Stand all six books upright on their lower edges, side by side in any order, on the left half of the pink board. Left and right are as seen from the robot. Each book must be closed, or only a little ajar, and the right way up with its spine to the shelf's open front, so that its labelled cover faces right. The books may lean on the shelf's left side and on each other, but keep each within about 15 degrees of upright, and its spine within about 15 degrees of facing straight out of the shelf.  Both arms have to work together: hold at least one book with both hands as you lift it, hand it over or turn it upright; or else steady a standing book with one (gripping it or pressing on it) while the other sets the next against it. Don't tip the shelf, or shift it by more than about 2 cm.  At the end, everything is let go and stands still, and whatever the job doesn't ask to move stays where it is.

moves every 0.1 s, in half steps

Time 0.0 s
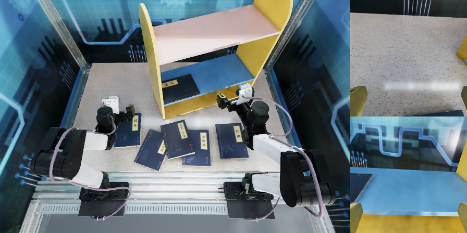C561 R557661377470503595595493530093 L429694376504537593600494498093

R470504494492500500491
R440506490484500498491
R427504487482500497495
R426490489482504497491
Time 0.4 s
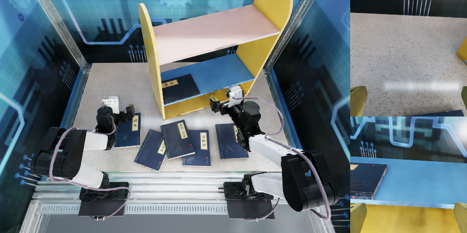C561 R546666374465512593593494535083 L429694376504537593600494498093

R436482493484510498491
R439482494484510500495
R440486492482510499491
R439490494479512501491
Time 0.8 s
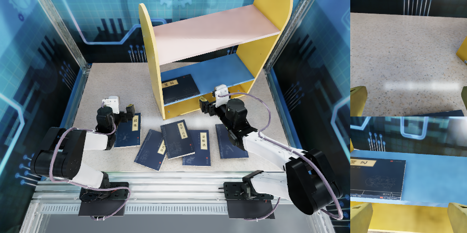C561 R533666372465522591593495537070 L429694376504537593600494498093

R439490494479512501495
R435496495477512500492
R439508494474512497492
R441508495476512498500
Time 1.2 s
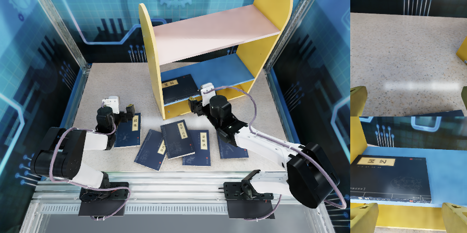C561 R520665370465532588593497538061 L429694376504537593600494498093

R466504497482512497500
R473502499486512498500
R475500500488510499500
R469494500489508501500
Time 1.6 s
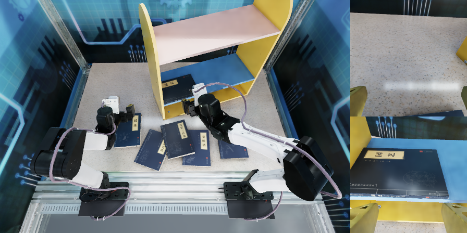C561 R515667369468539586593498536061 L429694376504537593600494498093

R469492498491506502500
R477490500493508502500
R481490501493506502500
R483490502496506501500
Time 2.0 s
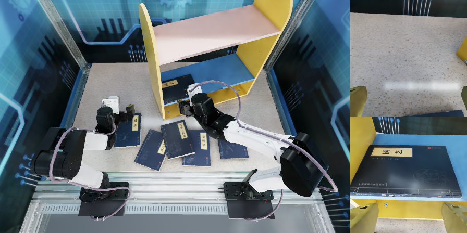C561 R510668368468544584593499536061 L429694376504537593600494498093

R483488502496506501500
R481488501496506501500
R483486502498506501500
R489486503
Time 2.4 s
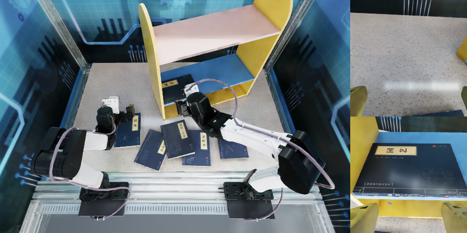C561 R508668367469546583593500536061 L429694376504537593600494498093

R495488505
R497486505
R497484505
R497484505
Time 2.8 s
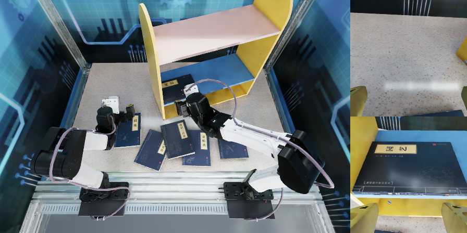C561 R508669367469547583594499535061 L429694376504537593600494498093

R495482505
R495484505
R497492503
hold
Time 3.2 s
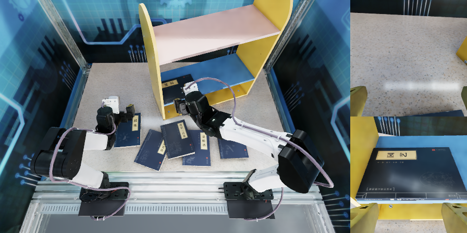C561 R507666368470545584594500533061 L429694376504537593600494498093

hold
hold
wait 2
R490502528
R479506556498498499500
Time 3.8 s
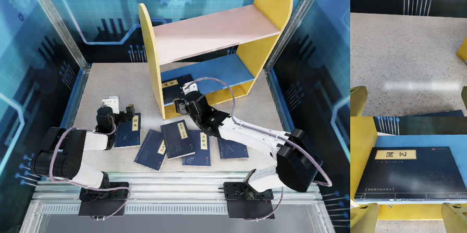C561 R506667369471546584594500533061 L429694376504537593600494498093

R476506566
R474504574
R472500575499494502500
R468496572499492502500
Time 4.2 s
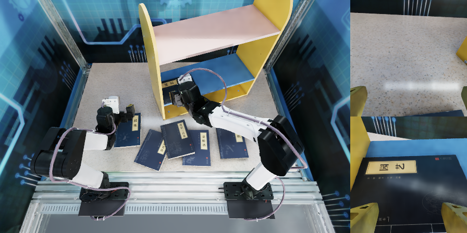C561 R502669382473548584595501530061 L429694376504537593600494498093

R468500574500492500500
R468506574499490498500
R470510566497490497500
R474518568493490494500
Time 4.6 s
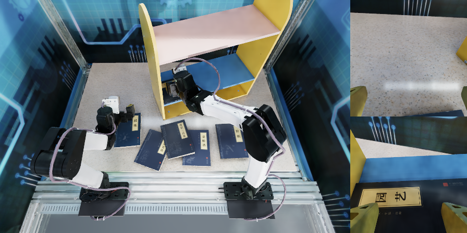C561 R497669394473547584595502530061 L429694376504537593600494498093

R473520569489490493500
R474520566489490493500
R476526566487492493500
R476532566484492492500
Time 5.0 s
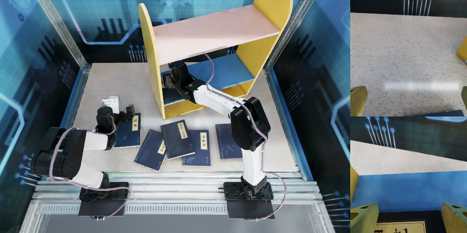C561 R493670406473550582595502530061 L429694376504537593600494498093

R477532562484492492500
R490546539478490490500
R501560513473490486500
R505566497471490486500
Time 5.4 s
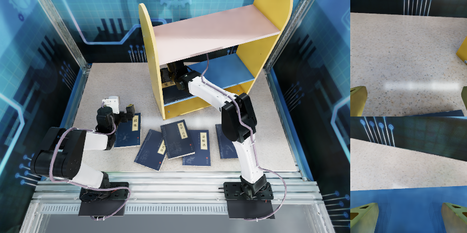C561 R490673414474557578595501530061 L429694376504537593600494498093

R505568491472492488500
R508558484476492489500
R510546478481494493500
R518530457486494496500
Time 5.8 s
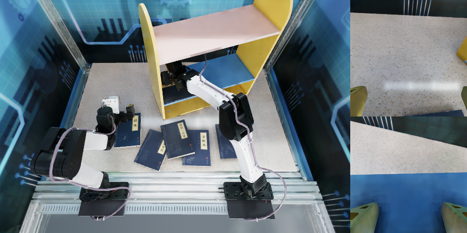C561 R491679412476564573595499531061 L429694376504537593600494498093

R525522438490494499500
R535522416490494497500
R540524405488496497500
R523516428492496498500
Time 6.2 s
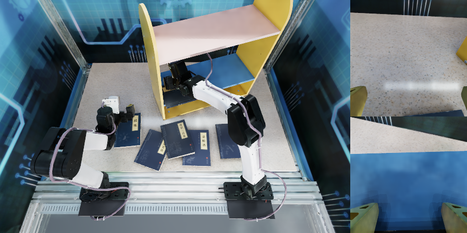C561 R496678403476564573595500531060 L429694376504537593600494498093

R511508451496496499500
R503488472509496505500
R503470480519496507500
R507454473528496510500
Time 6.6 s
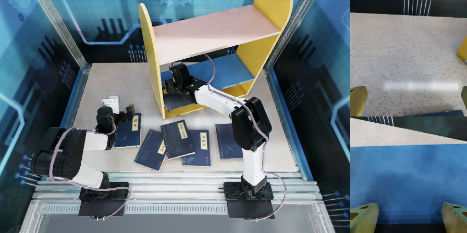C561 R496677399474560576595501532060 L429694376504537593600494498093

R508440471536496512500
R513436452537490508500
R517432436537484502500
R519428430538480498500
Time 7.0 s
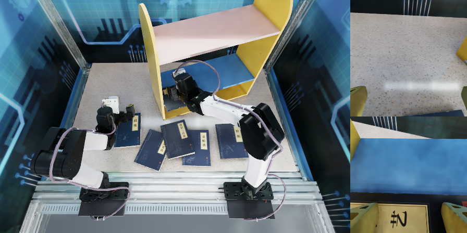C561 R499676390471553580593498535060 L429694376504537593600494498093

R517426428541476494500
R516428426544472491500
R509438444539478494500
R504442445540476490500
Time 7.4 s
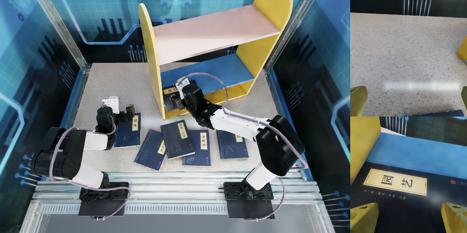C561 R502672379465545582588487545060 L429694376504537593600494498093

R503446443542474489500
R505454435544470483500
R500454436546468483500
R495452443550466484500
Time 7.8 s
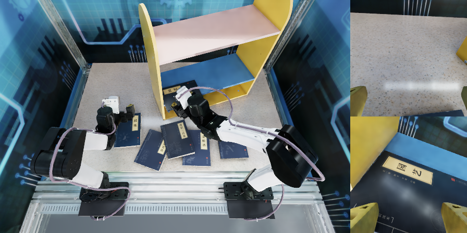C561 R503671369458538583580472553060 L429694376504537593600494498093

R490458444550466482500
R486464443550464482500
R482464443550464484500
R481464445549464486500
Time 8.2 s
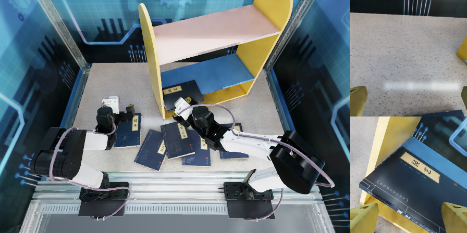C561 R503673361451531582567453558060 L429694376504537593600494498093

R482462452546468490500
R485460457543472493500
R488456468535478501500
R489458472531480502500
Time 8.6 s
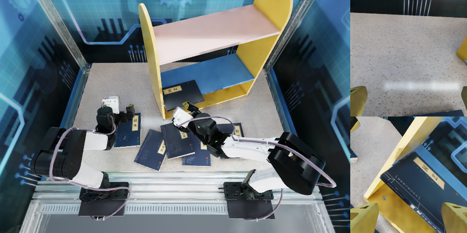C561 R501674356445526580557441558060 L429694376504537593600494498093

R490460475528480503500
R489466470527480501500
R490472466527480501500
R490474466527480501500
